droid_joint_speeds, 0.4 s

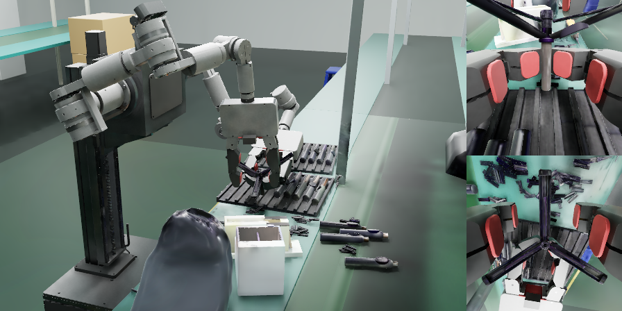R joints 24 98 -5 -61 -65 -86 -31, 435 -60 145, 5 16 -99, -98 -16 -8, 106. L joints -112 -83 106 -96 -75 85 61, 426 22 90, -1 -92 -39, -100 3 -5, 2. Camera 935 -1681 852, -32 88 -34, 94 34 0

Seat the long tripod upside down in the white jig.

[-0.04, -0.01, 0.03, -0.02, -0.05, 0.00, 0.02, 0.00, 0.00, 0.00, 0.00, 0.00, 0.00, 0.00, 0.00, 1.00]
